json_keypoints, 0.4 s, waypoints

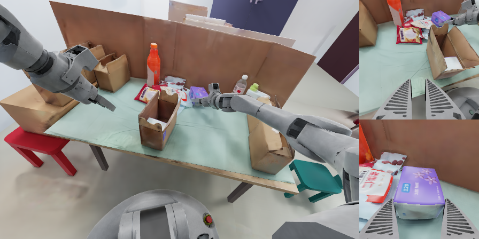R 773 -374 44, 82 -1 -58, -1 -100 0, 118. L 506 137 236, 41 -33 -85, -62 -78 0, 34. Base. Head -15 45. Camera 45 11 603, 68 -24 -69, -22 -97 12
{"right": {"points": [675.1, -372.8, 113.6, 774.0, -304.7, 44.4, 772.4, -443.1, 44.5]}, "left": {"points": [456.5, 176.2, 337.8, 489.6, 115.9, 235.9, 523.0, 158.1, 235.9]}, "base": [0.0, 0.0, 0.000], "head": [-0.255, 0.779]}

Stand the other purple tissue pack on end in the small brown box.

{"right": {"points": [678.1, -373.0, 114.9, 776.6, -331.0, 46.1, 776.0, -416.2, 45.8]}, "left": {"points": [456.5, 176.2, 338.0, 489.5, 115.6, 236.1, 523.1, 158.1, 236.2]}, "base": [0.0, 0.2, -0.001], "head": [-0.255, 0.777]}
